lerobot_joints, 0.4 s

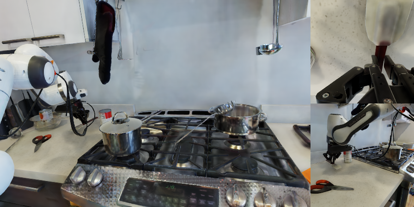R joints 34 40 9 -81 -22 139 36, 519 -617 40, 10 -33 -94, 95 32 -1, 17. Camera -563 1 428, 61 -75 -26, -79 -61 -8
{"j1.pos": 34.4, "j2.pos": 39.7, "j3.pos": 9.4, "j4.pos": -81.4, "j5.pos": -22.3, "j6.pos": 139.4, "j7.pos": 35.5, "grip.pos": 19}

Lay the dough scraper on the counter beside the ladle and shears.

{"j1.pos": 33.9, "j2.pos": 25.5, "j3.pos": 9.4, "j4.pos": -101.5, "j5.pos": -22.3, "j6.pos": 145.8, "j7.pos": 38.9, "grip.pos": 0}
